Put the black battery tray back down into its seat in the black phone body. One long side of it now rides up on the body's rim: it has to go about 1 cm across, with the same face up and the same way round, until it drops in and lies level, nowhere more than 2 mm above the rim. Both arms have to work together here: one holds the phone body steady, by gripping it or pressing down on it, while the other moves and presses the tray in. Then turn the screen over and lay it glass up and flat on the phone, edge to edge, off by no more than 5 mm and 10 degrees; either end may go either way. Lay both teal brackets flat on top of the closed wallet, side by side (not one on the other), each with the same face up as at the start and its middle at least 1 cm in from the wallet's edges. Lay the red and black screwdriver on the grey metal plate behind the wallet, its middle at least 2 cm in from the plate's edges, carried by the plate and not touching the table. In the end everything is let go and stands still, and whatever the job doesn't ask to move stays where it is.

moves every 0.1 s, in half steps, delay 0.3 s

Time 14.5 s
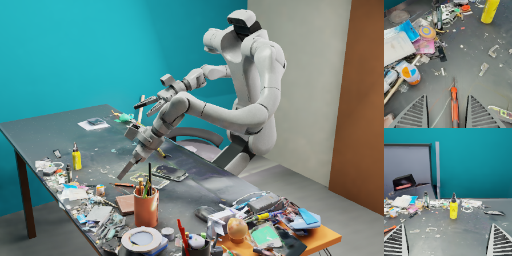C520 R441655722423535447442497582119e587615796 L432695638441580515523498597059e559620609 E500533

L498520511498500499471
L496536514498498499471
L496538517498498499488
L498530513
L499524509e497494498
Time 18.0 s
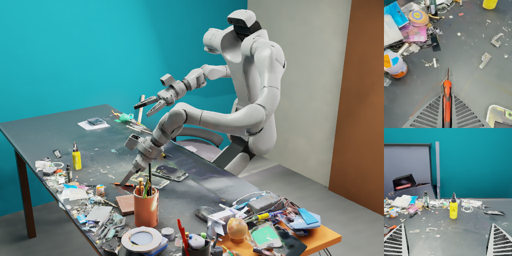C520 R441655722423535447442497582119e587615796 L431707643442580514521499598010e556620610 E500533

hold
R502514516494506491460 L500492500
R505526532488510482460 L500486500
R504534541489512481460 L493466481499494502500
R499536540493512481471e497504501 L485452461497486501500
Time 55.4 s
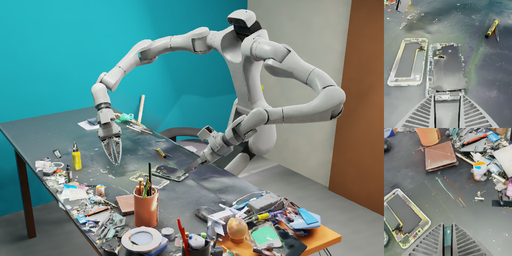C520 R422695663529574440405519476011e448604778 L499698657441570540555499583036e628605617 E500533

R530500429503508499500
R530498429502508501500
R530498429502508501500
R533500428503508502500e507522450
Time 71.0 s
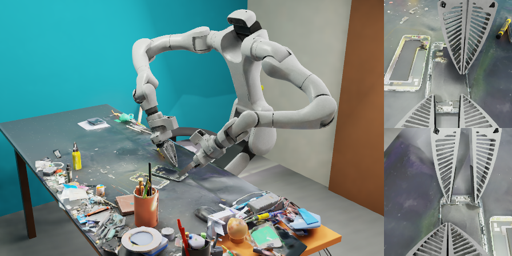C520 R483700672540589478449501414000e446601773 L490703660441572537550497586036e619615615 E500533

R486472500493516481500 L430470472492500497500
R485462497492518476500 L430486479493502493500
R485470497496514481500 L435480475493502496500
R484472499494514479500e513516521 L433486477493502496500
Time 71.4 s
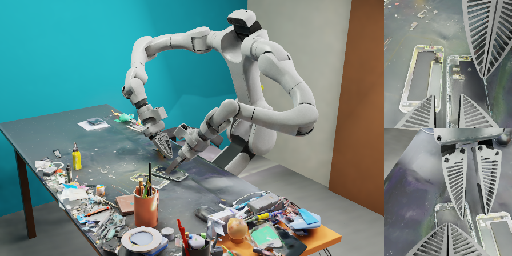C520 R479690671550580467439505421000e447600782 L478699657447578534551497586036e602620610 E500533

R483460496491516474500e516518527 L431504481493502493500
R489478505494514479500 L441496484
R486474500494514479500 L468486491
R479458496492518473500 L494496498e491484492
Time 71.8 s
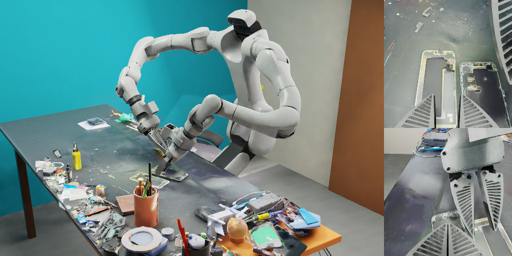C520 R475682670557570457432511427000e449601786 L467700654453582531552497585036e585622607 E500533

R472454496489522469500 Le495482489
R473456497489522469500 L497496493
R472456498489520469500 L499496497
R471454497489520469500
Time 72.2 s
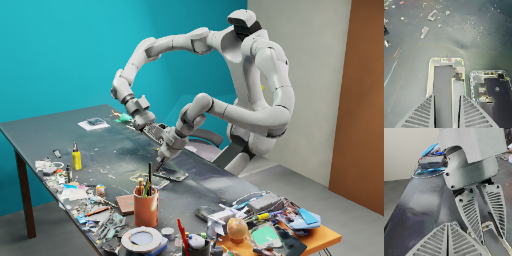C520 R471674670562557447427519435000e452603791 L462699653453583530553498585036e578620606 E500533

R471456497488522471500
R471456497488520471500
R471454497489520469500 Le496484492
R469454496488520468500 Le495482489
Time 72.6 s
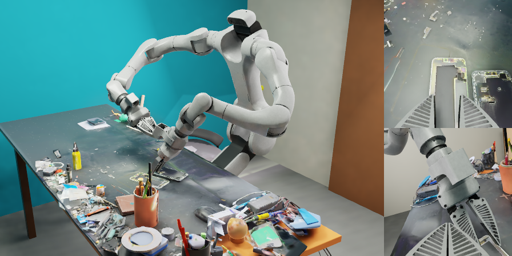C520 R466664668564539434423531444000e454605794 L461699652453583530552499585036e578619605 E500533

R468454498487520469500 L496498492
R468456498488520471500
R468454498488518471500
R468454498487518469500e517520514
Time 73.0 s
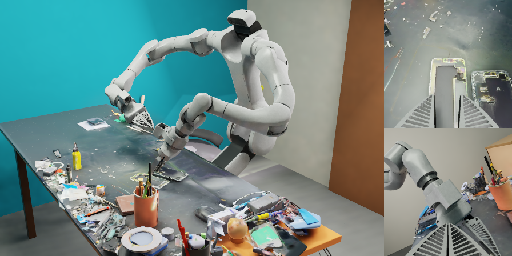C520 R460654667560518422424544452000e457607798 L462699652453583530552499585036e578617604 E500533

R466454497487520469500e519520515
R473464501489520466500 Le494482491
R474462499488516471500 Le495480489
R475464498489514476500 L495496489
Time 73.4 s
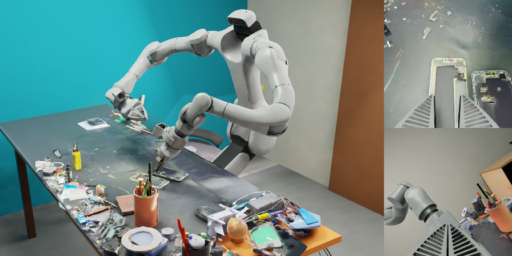C520 R453642666551499414429555457000e460609800 L461699652453583530553499585036e577617604 E500533

R479470498491512482500
R488484499495506489500
R488486499496504492500
R487482498495506489500
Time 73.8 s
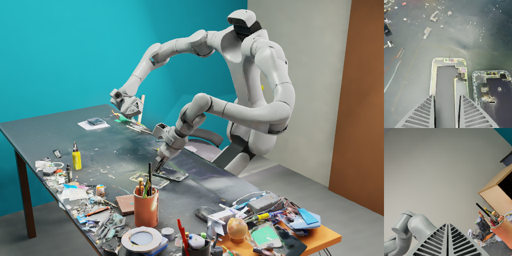C520 R448635665539483410436565460000e462611803 L461699652453583530552499585036e577615603 E500533

R489484498495506489500 Le494482491
R491488499496506492500 Le494480491
R490488501496506492500 L494494491
R490490501497504493500 L501500503
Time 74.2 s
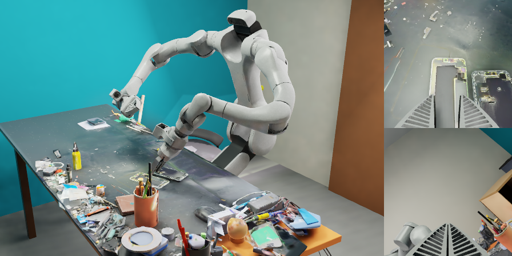C520 R446632665535478409439568460000e463611804 L462699653453583531553498585036e577614603 E500533

R491490499496504495500 L502502504
R491490499497504493500e508512503
R493490500497504493500
R501508503500502493500 Le496484492
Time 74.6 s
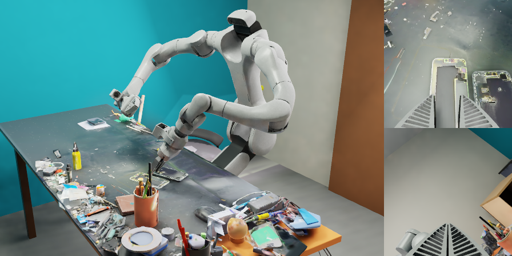C520 R444630665531474409441570460000e464611804 L461699652453583530552499585036e577612602 E500533

R499506502 Le494486494
L494496491
hold
hold
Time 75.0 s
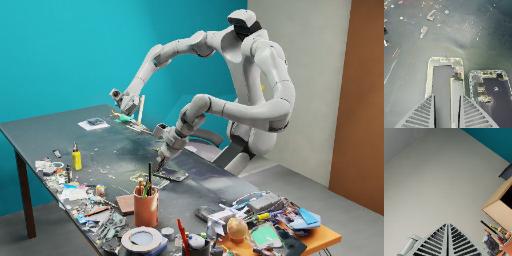C520 R443628665529472408442571460000e465613805 L462699653453583531553498585036e576611601 E500533

hold
hold
hold
hold
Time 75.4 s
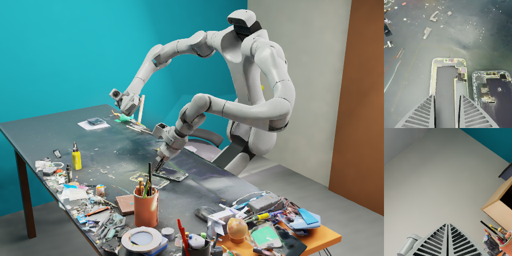C520 R443628665529472408442571460000e465613805 L461699652453583530552499585036e576611601 E500533

hold
R500500500500500500540 L496506502497500493540
R500500500500500500540 L491510503493500488540
R500500500500500500540 L481510507492502487529
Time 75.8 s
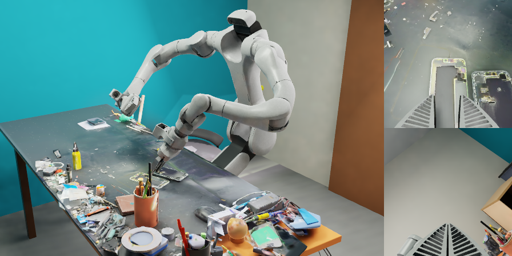C520 R443628665529472408442571460000e465613805 L461699652453583530552499585036e575611601 E500533

R500500500500500500540 L477512506491502489511
R500500500500500500540 L475512505493500493505
R500500500500500500528 L479512506e458482501
R500500500500500500513 L486512503497500498500e469476496
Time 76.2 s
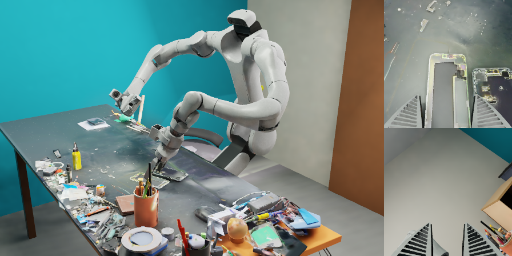C520 R443628665529472408442571460054e465613805 L460702653460588527553498585079e567611602 E500533

R500500500500500500505 L479502491
L487502498
L493506503
L497508501e488484497
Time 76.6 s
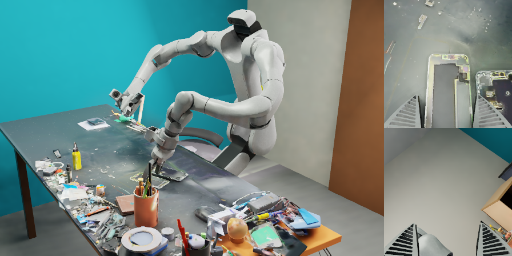C520 R443628665529472408442571460089e465613805 L457705654463590524552499585081e559609603 E500533

L497506501e487480494
L494498494
L497502498
L501504503
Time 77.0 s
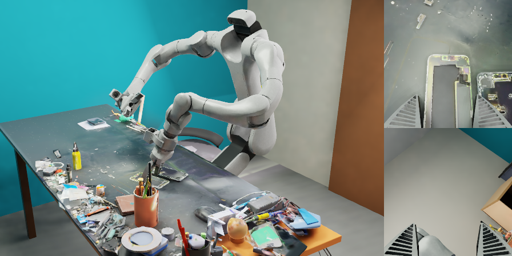C520 R443628665529472408442571460090e465613805 L457707655463590524553499585081e558608603 E500533

L502506504e489488498
Re504510501 L504506505e491486496
Re504510501 L498496499
R506514502
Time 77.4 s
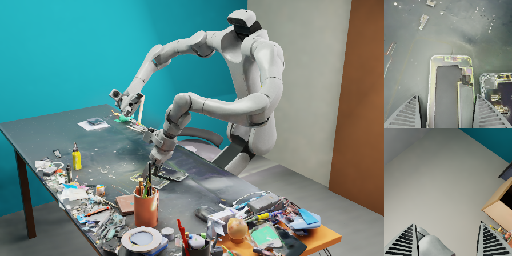C520 R443628665529472408442571460090e465613805 L456707655463590524553499585081e557606602 E500533

R501504498
R499496497
hold
hold
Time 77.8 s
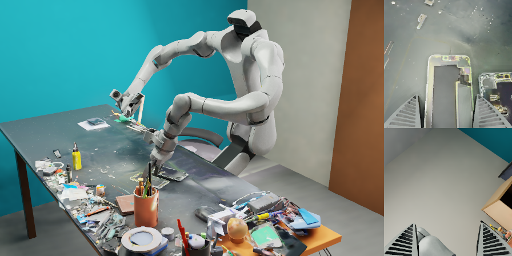C520 R443628665528472408443571460090e466614805 L456707655463590524553499585081e557605602 E500533

hold
hold
L501502498499500497500
L501504498
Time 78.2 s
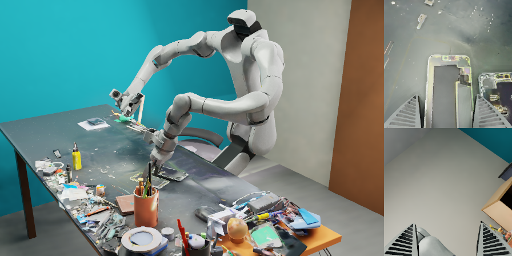C520 R443628665529472408442571460090e465614805 L456707655463590524553499585081e556605602 E500533

L502506501
L502506501
L500504500e493482496
L499504502e492478494
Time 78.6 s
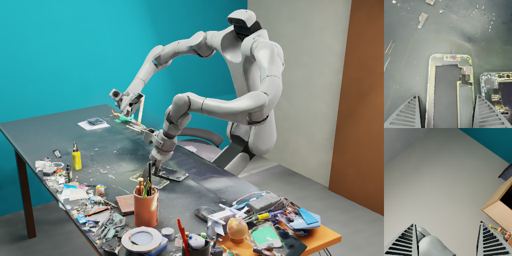C520 R443628665529472408442571460090e466614805 L456708654463590524552499585081e556604602 E500533

hold
hold
hold
hold
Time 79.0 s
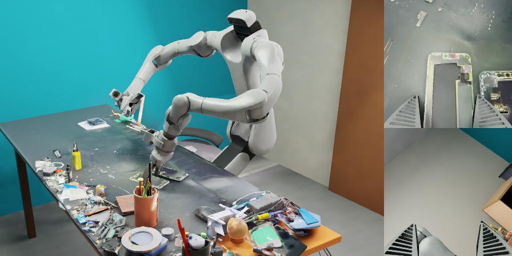C520 R443628665529472408442571460090e465614805 L457708655464590524552499585082e555602602 E500533

hold
L499502497500500500495
L499502497500500500495
L501504498500502500490
L501504498500502500490
L501504498500500500490
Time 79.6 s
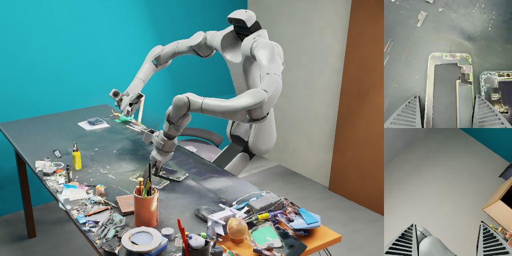C520 R443628665529472409442571460090e465614805 L457708654464590524552499585078e555602602 E500533

L503504499500500500490
L503504499500500500495
L503504499498500499495
L503504499498500499495
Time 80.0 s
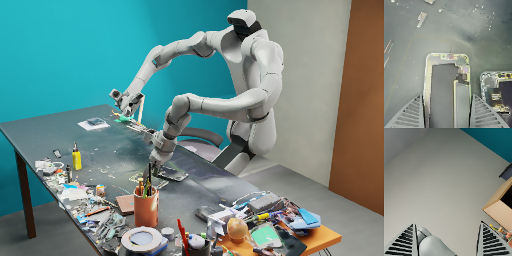C520 R443628665529472409442571460090e465614805 L456708654463590524553499585070e555602601 E500533

L503504499500500500505
L503504499
L503504499
L503504499
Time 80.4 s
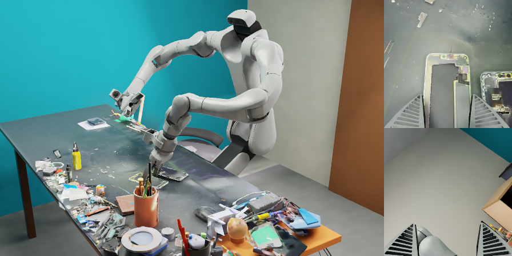C520 R443628665529472409442571460090e465614805 L456708654463590524553499585070e555602601 E500533

L503504499
L503504499
L503504499
L503504499
L503496499
L503490499
L501452496509498504500
L496416488522496510500
L496414481529494515500
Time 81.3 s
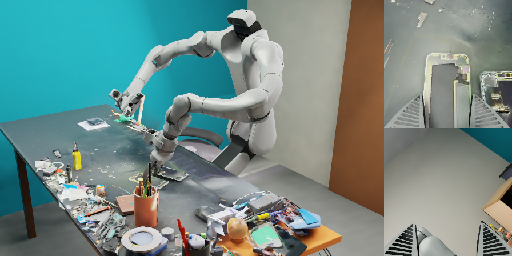C520 R443628665529472409442571460090e465614805 L457708654463590524553499585070e557601601 E500533

L498426477532494517500
L502436479533494515500
L502442479533492515500
L500444478533492515500
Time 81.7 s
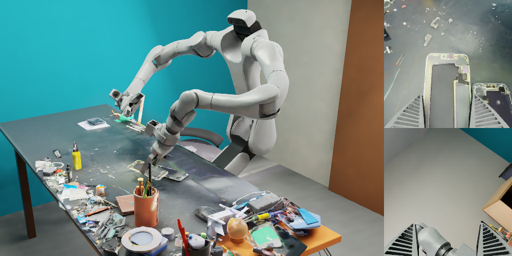C520 R443628665529472409442571460090e465614805 L456693653456582537551489585070e567596597 E500533

L503446481534492513500
L502446479534492513500
L502446479536492515500
L501446481535492516500
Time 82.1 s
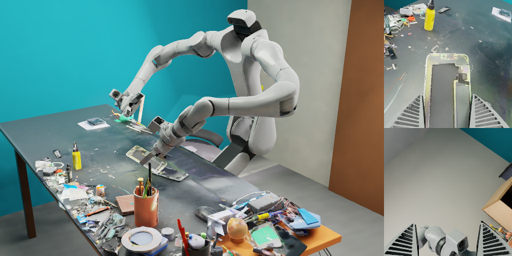C520 R443628665529472409442571460090e465614805 L456680651446565554550473582070e579593596 E500533

L501446481533492515500
L502446482534492513500
L501444484534492513500e520526509
L501444484534492513500e519530511
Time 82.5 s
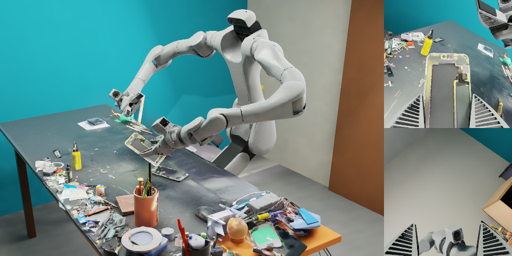C520 R443628665529472409442571460090e465614805 L456669648437543565550458576070e586594597 E500533

L509454494537492510500
L506448492535492512500
L502440487534492513500
L502440487534492513500
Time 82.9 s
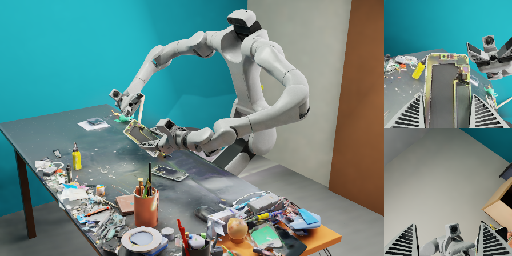C520 R443628665529472409442571460090e465614805 L456656644430520569550445567070e590598598 E500533

L502436489534492513500
L502434489535492512500
L502434489535492512500e515530513
L504430493534492513500e517532514
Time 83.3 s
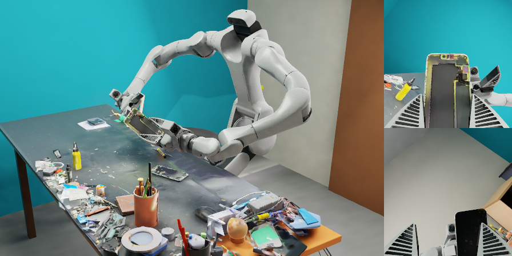C520 R443628665529472409442571460090e465614805 L456643642425496566552435555070e591601599 E500533

L509440501537494510500
L505464503523498506500
L502488504508500503500
L502496501
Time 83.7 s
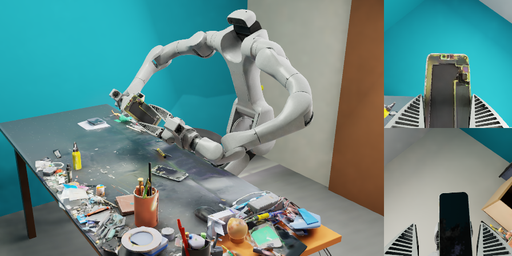C520 R443628665529472409442571460090e465614805 L456629639423473557555427541070e594606601 E500533

L500496500
L500494500
L500494500
L500496500
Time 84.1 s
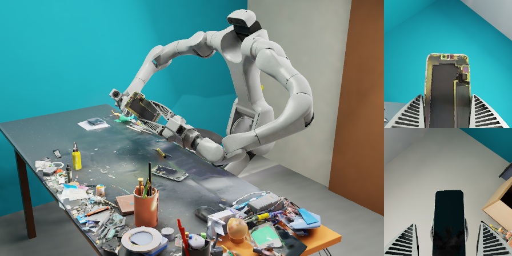C520 R443628665529472409442571460090e465614805 L457626639423469555556426536070e594607602 E500533

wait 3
R506494473
R515484445
R517476442
R517474442
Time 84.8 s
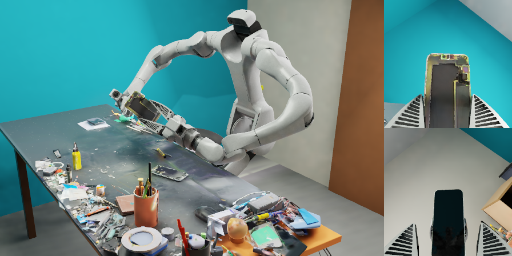C520 R443628664529472408442571460090e465614804 L457626639423468555556426536070e594607602 E500533

R517476439
R514474444
R506480466
R505482472e500516486
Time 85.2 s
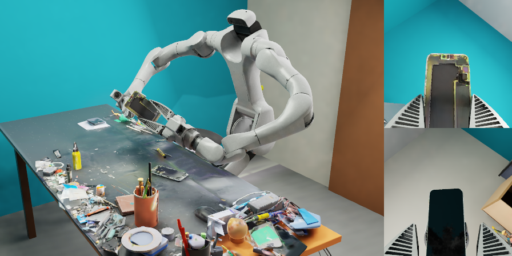C520 R447626652529473408442572461090e463616800 L457626639423468555557426536070e594607602 E500533

R503484471e501518484
R515500474
R512498479
R508494481
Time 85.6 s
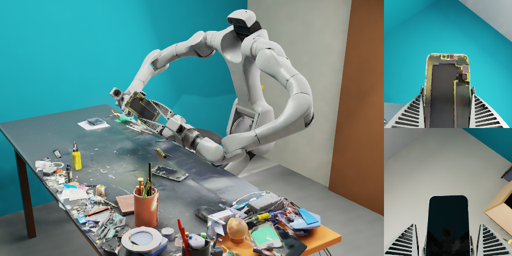C520 R448621645529472408442571460090e462619796 L457626639423468555557426536070e594607602 E500533

R504492483
R502492487
R502494489
R502494489
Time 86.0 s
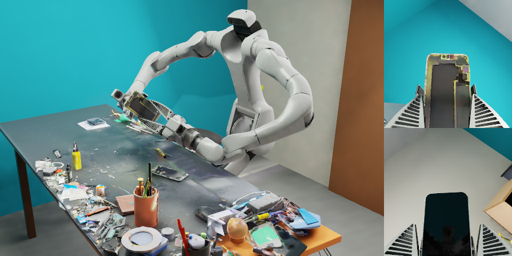C520 R450622641529472408443572460090e462621794 L457626639423468555557426536070e594607602 E500533

R502494487
R502492489
R500494493
R499496497
